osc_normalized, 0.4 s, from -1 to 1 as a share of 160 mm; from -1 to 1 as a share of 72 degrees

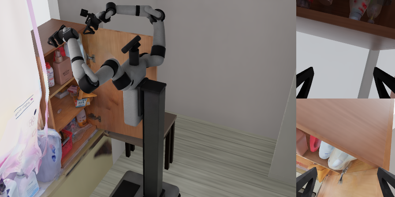R 389 -145 591, 78 3 -62, 31 -88 36, 89. L 420 142 637, 86 -21 -47, 10 96 -24, 89. Camera -838 1714 1545, 32 -76 -56, -92 -39 0

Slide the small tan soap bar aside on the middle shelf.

[0.000, 0.000, 0.000, 0.000, 0.000, 0.000, -0.97, -0.063, -0.060, -0.089, 0.044, 0.005, -0.005, -0.98]
